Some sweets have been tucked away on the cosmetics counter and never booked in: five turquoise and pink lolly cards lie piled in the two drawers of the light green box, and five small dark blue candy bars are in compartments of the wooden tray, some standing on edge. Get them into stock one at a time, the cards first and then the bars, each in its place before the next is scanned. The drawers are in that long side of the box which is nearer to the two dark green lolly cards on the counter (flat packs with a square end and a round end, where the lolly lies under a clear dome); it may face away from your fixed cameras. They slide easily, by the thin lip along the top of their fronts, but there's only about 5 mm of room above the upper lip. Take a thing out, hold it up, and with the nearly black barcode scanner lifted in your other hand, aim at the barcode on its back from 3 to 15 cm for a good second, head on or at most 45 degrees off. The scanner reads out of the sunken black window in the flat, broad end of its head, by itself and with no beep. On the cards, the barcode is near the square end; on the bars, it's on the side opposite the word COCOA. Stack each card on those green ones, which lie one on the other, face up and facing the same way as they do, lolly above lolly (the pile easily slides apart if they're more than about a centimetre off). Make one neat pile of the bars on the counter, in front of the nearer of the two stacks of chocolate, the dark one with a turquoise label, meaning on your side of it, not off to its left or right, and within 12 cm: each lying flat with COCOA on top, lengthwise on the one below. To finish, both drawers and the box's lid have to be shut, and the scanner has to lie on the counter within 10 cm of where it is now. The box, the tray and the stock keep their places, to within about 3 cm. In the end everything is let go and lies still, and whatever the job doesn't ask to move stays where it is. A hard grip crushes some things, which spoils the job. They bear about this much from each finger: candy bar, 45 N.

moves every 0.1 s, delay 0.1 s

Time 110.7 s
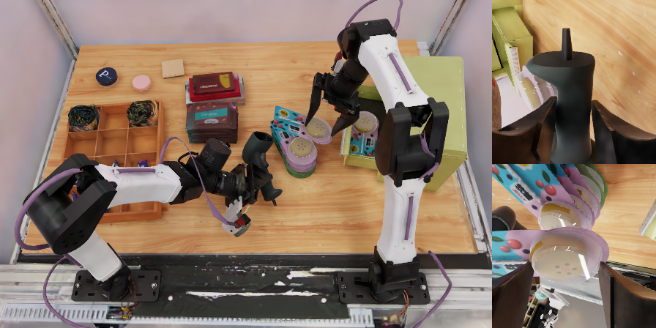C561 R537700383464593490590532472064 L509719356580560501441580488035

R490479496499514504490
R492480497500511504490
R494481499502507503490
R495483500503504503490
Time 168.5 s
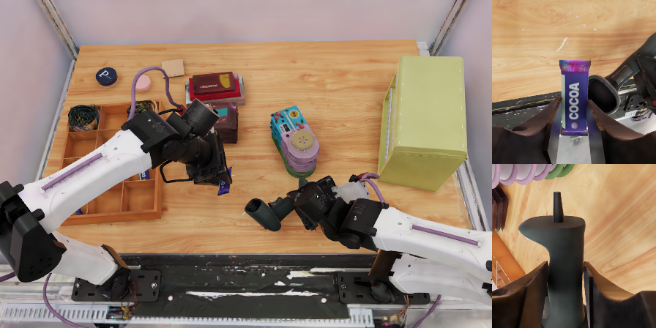C561 R522718346485570570543568441035 L483697348537589527591459508025

L503490503501500497490
L502494502
hold
hold
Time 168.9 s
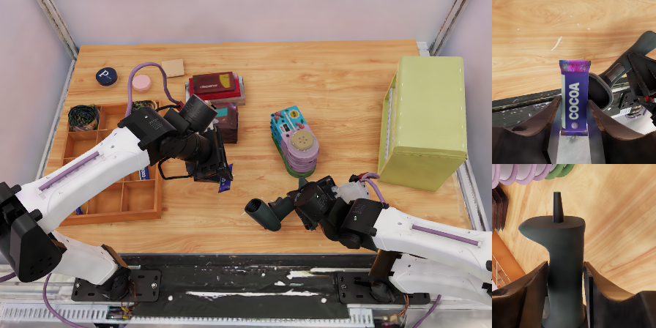C561 R522718346485570570543568441035 L484694349539588528590457508025

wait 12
L496510510503499504490
L493521521505499508490
L492523523506499508490
L489533531507499512490
L486539534508499514490
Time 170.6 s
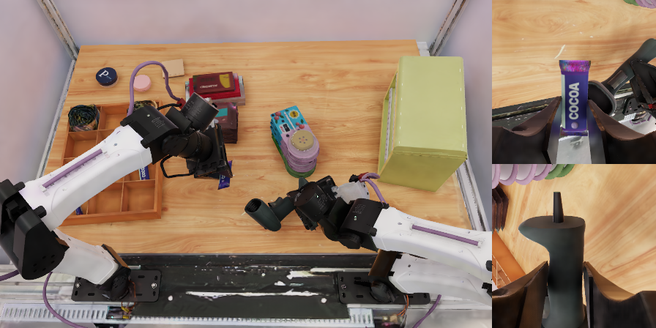C561 R522718346485570570543568441035 L483696353537587532591460505025

L484544535508499516490
L481548536508498517490
L481548537509498517490
L481545536509498516490
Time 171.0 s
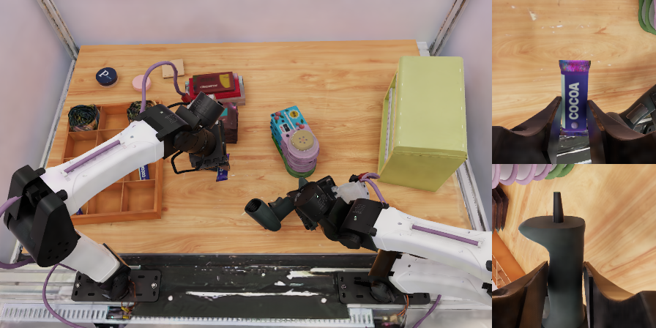C561 R522718346485570570543568441035 L480706363526589538596471503025

L481545537510498517490
L480545538510498517490
L480544537510498517490
L480542533509498516490
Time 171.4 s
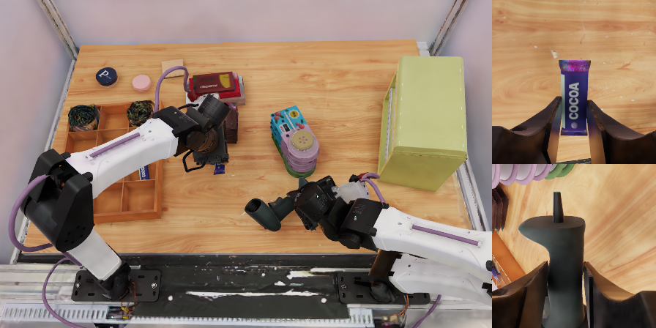C561 R522718346485570570543568441035 L477716373515588546599483501025

L482538528508498514490
L483533523507498512490
L484529518505498510490
L485527512504498508490
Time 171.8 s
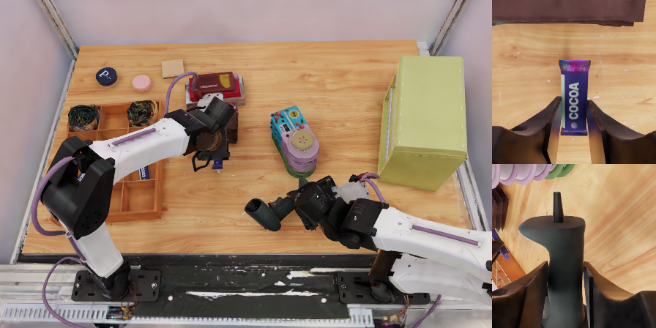C561 R522718346485570570543568441035 L475723380508585552600492499025

L486527506502498507490
L487526502501498506490
L488523500500497505490
L488519500500497505490
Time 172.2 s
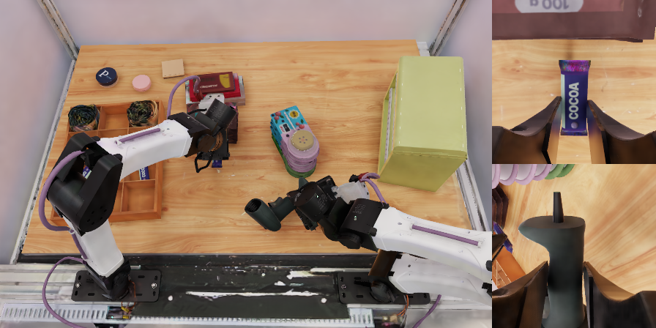C561 R522718346485570570543568441035 L475726382506584554600493499025

L488517499499497505490
L488517498499497505490
L488520498499497505490
L488523498499497505490
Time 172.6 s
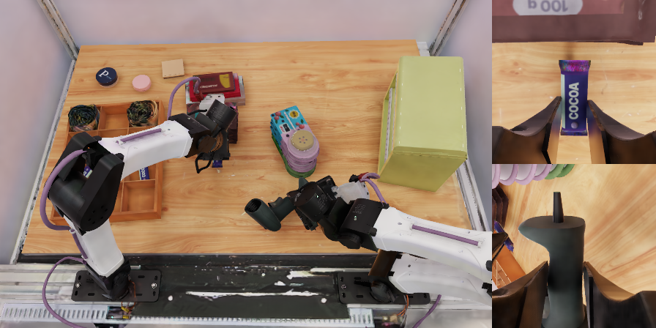C561 R522718346485570570543568441035 L475726383506584554600493499025

L489523497498497505490
L491521498499498503490
L492515499500498503490
L492513499500498502490
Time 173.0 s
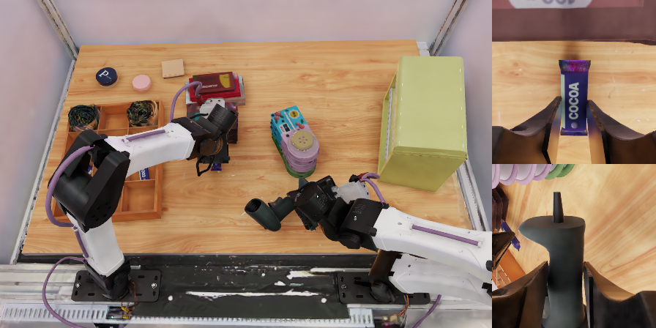C561 R522718346485570570543568441035 L474730382504584554600495499025

L492511499499498503490
L492510499499498503490
L492511498499498503490
L492510498499498503490
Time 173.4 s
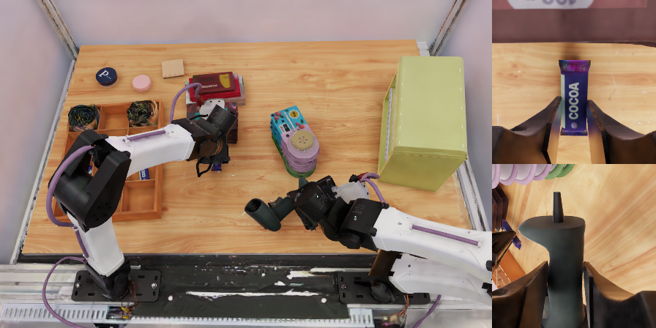C561 R522718346485570570543568441035 L474731383504584554600495500025

L492509498499498503490
L494506498
L497503499
hold
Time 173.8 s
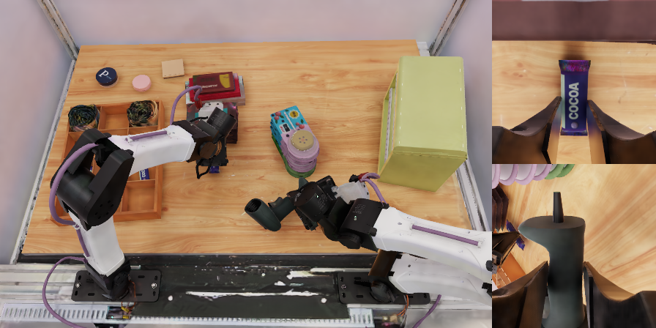C561 R522718346485570570543568441035 L472733382501585553600498501025

hold
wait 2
L501501500
L501503500
L501503500
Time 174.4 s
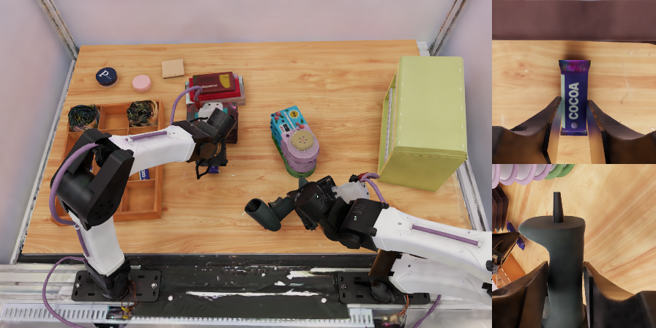C561 R522718346485570570543568441035 L472733382501584554600498501025

L501503500
L501502500
hold
hold
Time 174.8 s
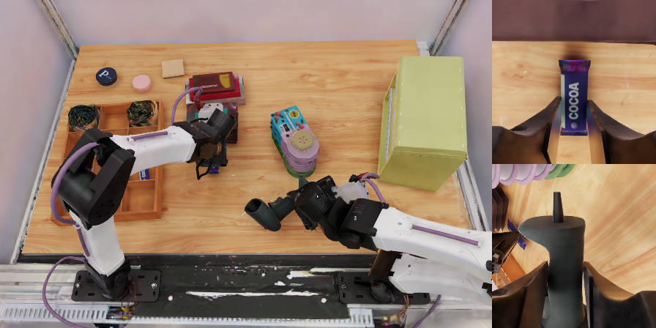C561 R522718346485570570543568441035 L472734382501584554600498501025

hold
L500500499500500499526
L500500499500500500525
L500500499500500500522
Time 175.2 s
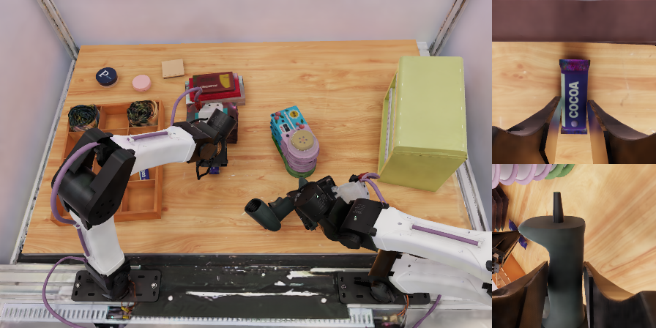C561 R522718346485570570543568441035 L472734382501585553600498501048

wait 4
L501487500
L501475500
L493463498500499499500
L486451499
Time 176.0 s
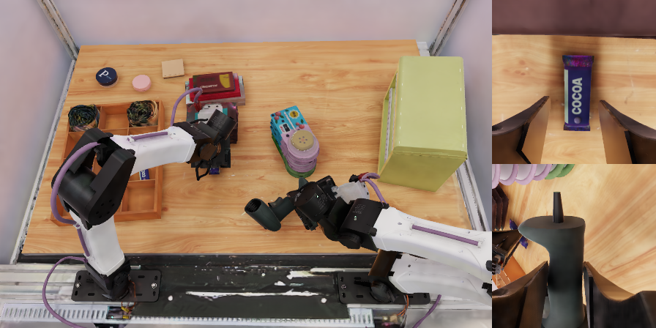C561 R522718346485570570543568441035 L471734381499586551600500501049

L474449498502497497500
L465453498501495497500
L460462495499496498500
L469476491497498499500
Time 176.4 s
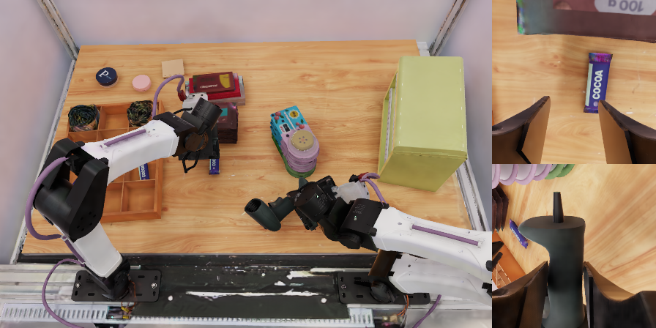C561 R522718346485570570543568441035 L461721382497584554599497510049

L468483487496500499500
L465488485495500499500
L458488484495500498500
L466488487496500498500
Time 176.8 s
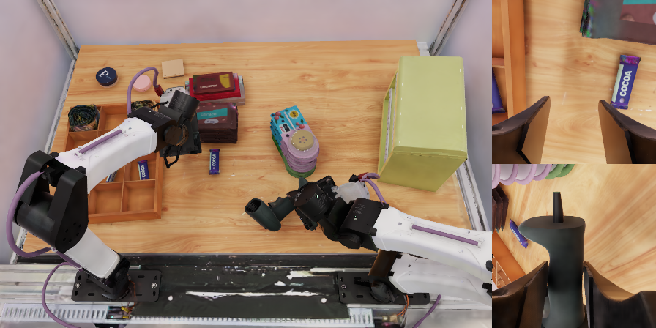C561 R522718346485570570543568441035 L450717381494585552599497516049

L468493487497501497500
L469499487497502496500
L464504486496501496500
L469501490498501496500
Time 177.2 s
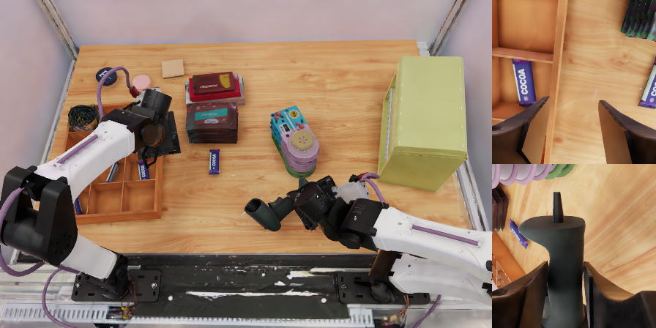C561 R522718346485570570543568441035 L437717378493587549598496522049

L479499494500503496500
L486500496500504496500
L488500497501504496500
L490499499501503496500
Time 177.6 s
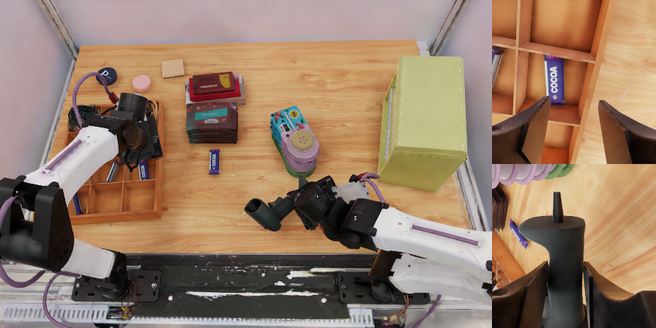C561 R522718346485570570543568441035 L429719376493588546597495525049

L493498499502504496500
L496497500503504496500
L497497500503504497500
L497496500503504497500
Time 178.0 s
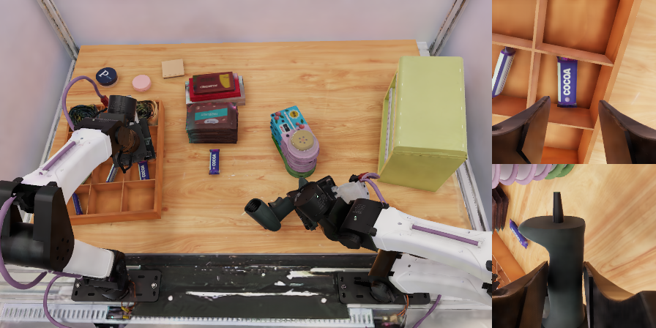C561 R522718346485570570543568441035 L425720375493589546596494526049

L496496501503503497500
L497496501503503497500
L500495501502503497500
L503494501502504497500
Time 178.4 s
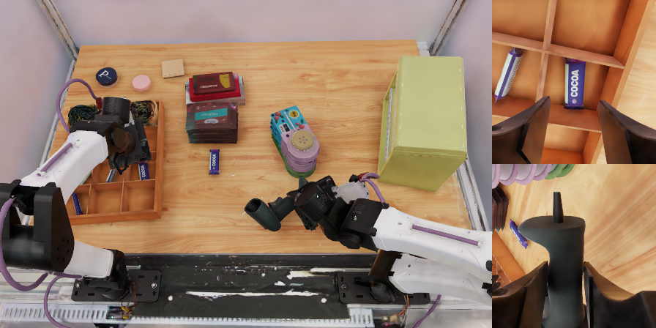C561 R522718346485570570543568441035 L423721375493589546596493527049

L504494502503504498500
L504494502503504498500
L503494502503504498500
L503494501502503498500
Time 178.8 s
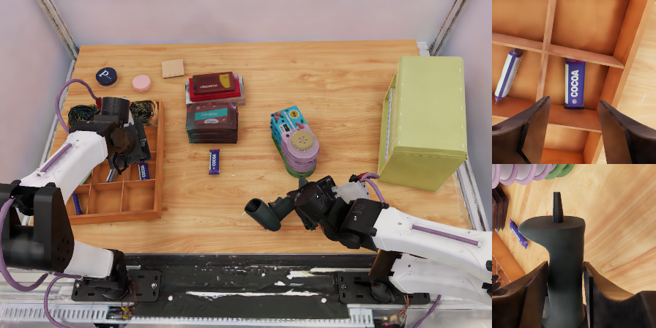C561 R522718346485570570543568441035 L423720375495588547596492525049

L502496501501502499500
hold
hold
hold
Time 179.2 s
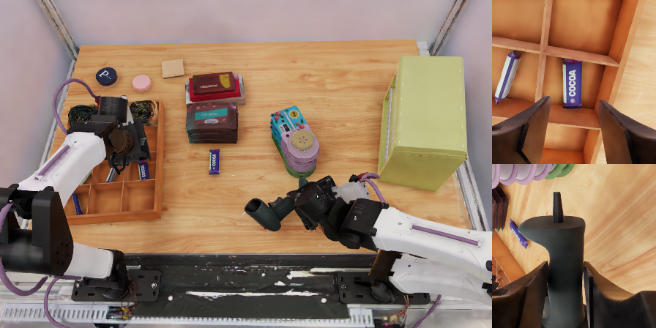C561 R522718346485570570543568441035 L424719375496588548597491523049

hold
L501511500500500500492
L502522499500500500492
L502533499500500500494
L501539500
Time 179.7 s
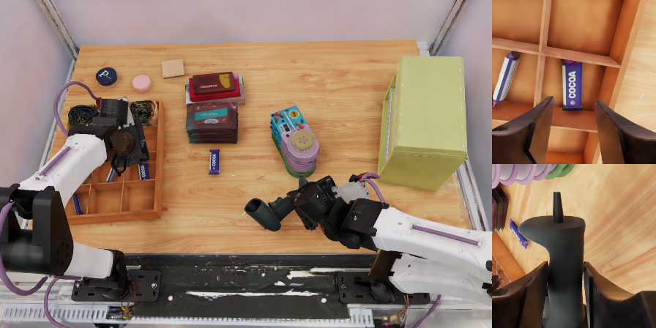C561 R522718346485570570543568441035 L424723374496588548597491523042

L502536504
L502531506
L502519507
L502510506
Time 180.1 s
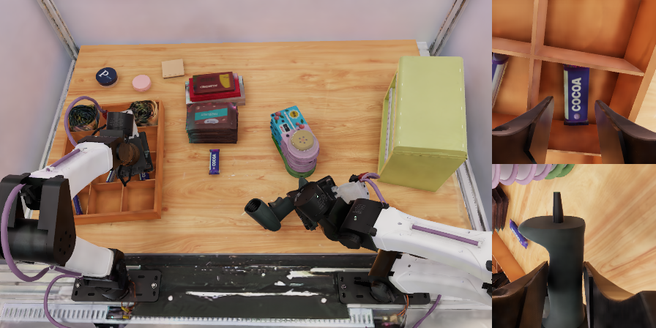C561 R522718346485570570543568441035 L424732374496588547597492524042

L502506505
L502506502
L501507499
L501507498
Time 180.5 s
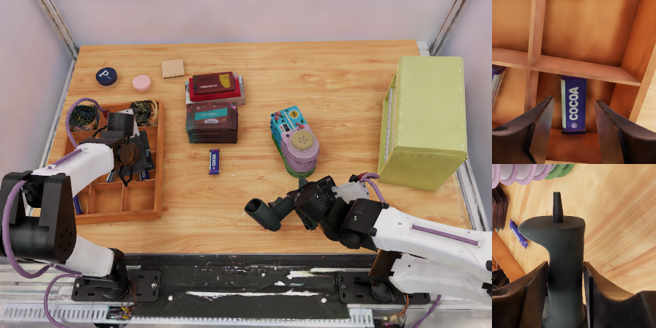C561 R522718346485570570543568441035 L424732376496587550597491523042

L501507497498500500478
L501505498498500500478
L501502499499500500484
L500501500500499500495
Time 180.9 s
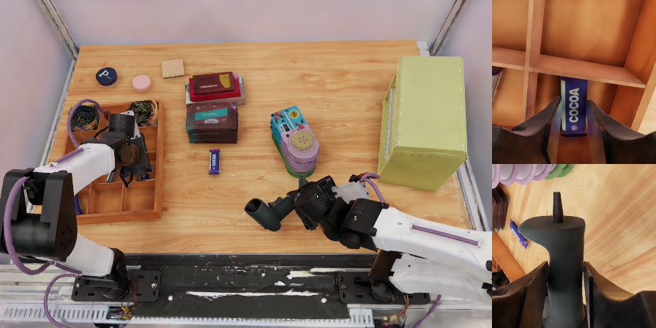C561 R522718346485570570543568441035 L424734375496587548597491523025

L500501500500499500495
L500501500499499500495
L500484499499500499490
L500467499
L500449499
L501433501
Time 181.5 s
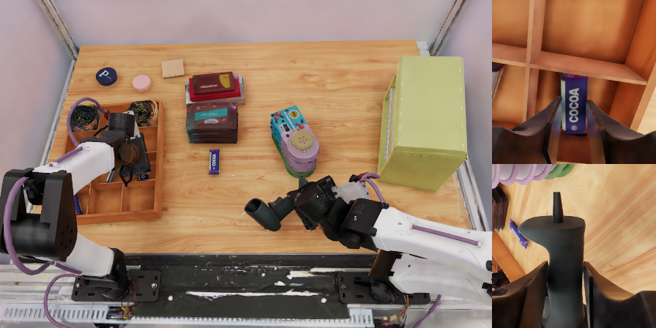C561 R522718346485570570543568441035 L424731375496589546597492524025

L517433493500501496490
L532442482496502493490
L542457474493503490490
L546468470491503489490
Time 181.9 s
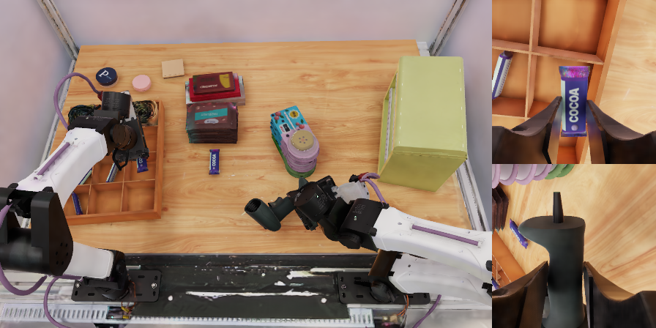C561 R522718346485570570543568441035 L431714375501589546597488521024

L543471471492502489490
L529475479495500492490
L530473482497500492490
L531471483497499491490
